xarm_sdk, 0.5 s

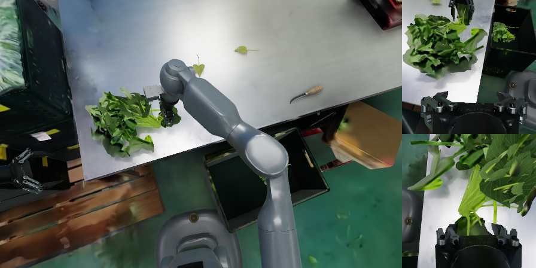R 630 43 83, -3 28 -96, 99 13 0, 71. L 456 397 217, 15 -51 -84, -94 -33 3, 100. Camera 300 -48 899, 27 -7 -96, -17 -99 2
right.set_servo_cartesian([630.1, 42.5, 82.5, 179.8, -16.2, 97.4])
right.set_gripper_position(601)
left.set_servo_cartesian([456.2, 396.7, 217.0, 178.1, -32.4, -69.7])
left.set_gripper_position(845)

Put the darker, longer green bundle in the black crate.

right.set_servo_cartesian([597.4, -17.2, 88.5, 183.0, -15.8, 97.4])
right.set_gripper_position(271)
left.set_servo_cartesian([456.4, 396.7, 217.1, 178.1, -32.4, -69.6])
left.set_gripper_position(850)
